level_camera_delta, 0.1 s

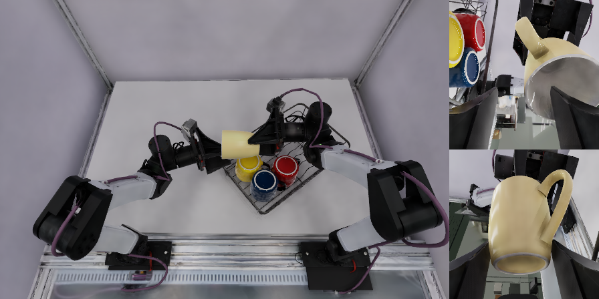R 59 600 366, -100 0 0, 0 99 16, 70. L -11 638 355, 95 2 32, 1 -100 4, 62. Camera 858, -2 86 50, 100 3 0

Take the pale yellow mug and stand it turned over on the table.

R500502500499501500459 L504495510502498500458
